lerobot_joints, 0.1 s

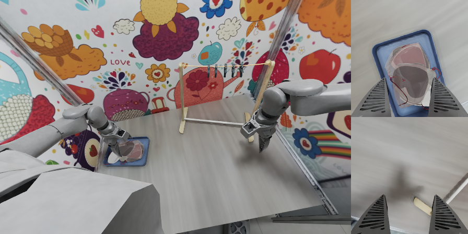R joints 25 -49 -113 -111 -10 -28 59, 432 -165 130, 3 -2 -100, 77 64 2, 118. L joints 70 69 5 -86 24 -8 -63, 314 524 72, 0 -1 -100, -99 11 0, 113. Base. Head 15 55. Camera 52 41 818, 55 24 -80, 22 -97 -14
{"right_j1.pos": 25.1, "right_j2.pos": -48.6, "right_j3.pos": -113.1, "right_j4.pos": -110.5, "right_j5.pos": -10.4, "right_j6.pos": -27.7, "right_j7.pos": 58.9, "right_grip.pos": 98, "left_j1.pos": 70.3, "left_j2.pos": 68.6, "left_j3.pos": 4.6, "left_j4.pos": -85.6, "left_j5.pos": 23.8, "left_j6.pos": -8.2, "left_j7.pos": -63.4, "left_grip.pos": 94, "forward.pos": 0.0, "left.pos": 0.0, "turn_left.pos": 0.0, "pan.pos": 14.8, "tilt.pos": 54.6}

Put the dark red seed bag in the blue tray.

{"right_j1.pos": 25.1, "right_j2.pos": -48.6, "right_j3.pos": -113.1, "right_j4.pos": -110.5, "right_j5.pos": -10.4, "right_j6.pos": -27.7, "right_j7.pos": 58.9, "right_grip.pos": 100, "left_j1.pos": 73.0, "left_j2.pos": 70.1, "left_j3.pos": 1.7, "left_j4.pos": -87.6, "left_j5.pos": 22.3, "left_j6.pos": -7.6, "left_j7.pos": -63.8, "left_grip.pos": 100, "forward.pos": 0.0, "left.pos": 0.0, "turn_left.pos": 0.0, "pan.pos": 14.8, "tilt.pos": 54.6}
